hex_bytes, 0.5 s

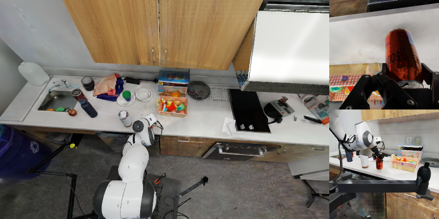R -116 1024 513, 9 86 50, -98 -1 19, 65. Camera 1340, 1 85 53, 100 -1 0

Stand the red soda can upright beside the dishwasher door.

758A568547B9801776430
